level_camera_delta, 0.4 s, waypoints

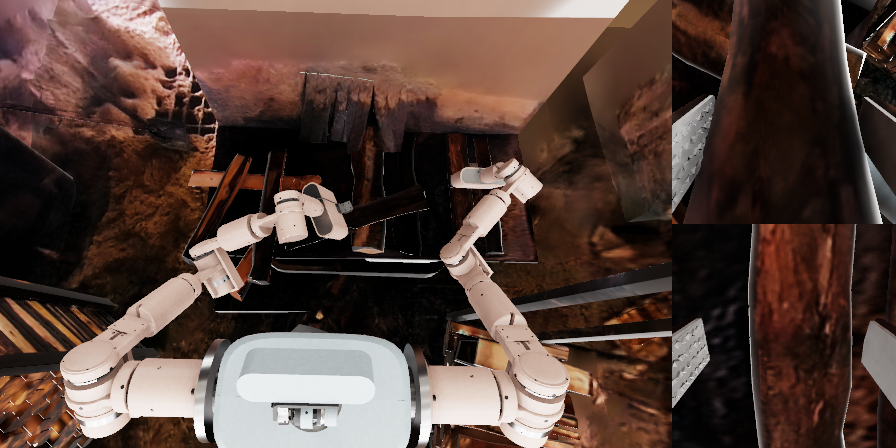R 463 1165 545, 0 95 30, 100 2 -3, 82. L 38 1028 365, 44 88 16, 36 -1 -93, 74. Camera 1238, 1 95 32, 100 -1 0

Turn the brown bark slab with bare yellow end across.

R507506495500499499500 L501497501500500499459
